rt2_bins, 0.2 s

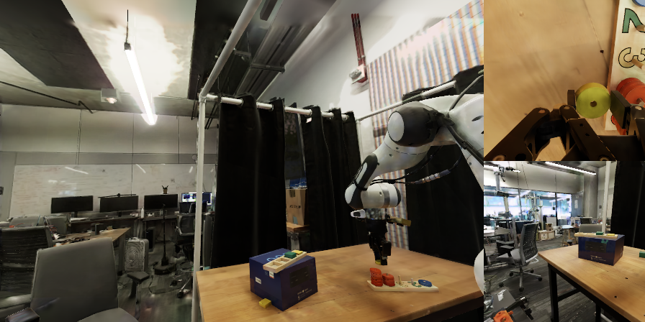R 506 -344 77, 0 0 -100, -86 52 0, 36. Camera -57 508 389, 90 -40 15, -40 -92 -5

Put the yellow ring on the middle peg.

0 115 129 128 128 128 128 253
